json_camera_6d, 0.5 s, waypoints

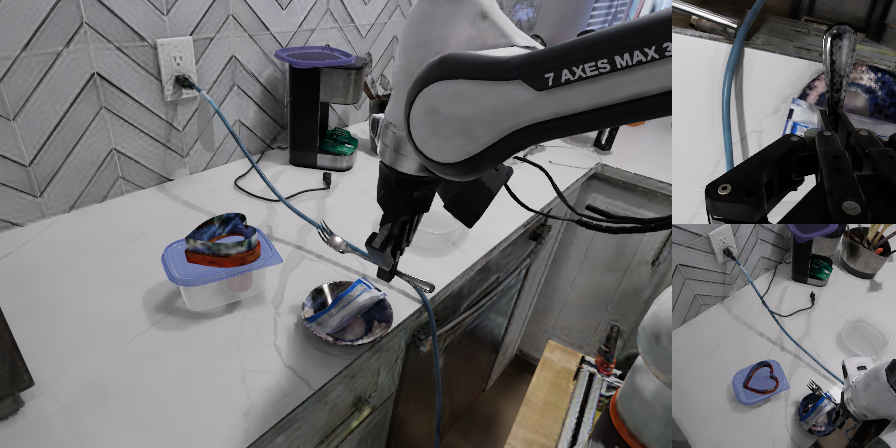R 70 65 607, -12 83 55, -53 42 -74, 8. Camera 470, 5 -85 -53
{"arm": {"position": [0.070, 0.065, 0.607], "rotation": [0.839, 0.378, -0.391, -0.531, 0.418, -0.737], "gripper": 0.008}}

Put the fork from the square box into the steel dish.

{"arm": {"position": [0.048, 0.090, 0.586], "rotation": [0.812, 0.413, -0.412, -0.569, 0.405, -0.716], "gripper": 0.000}}
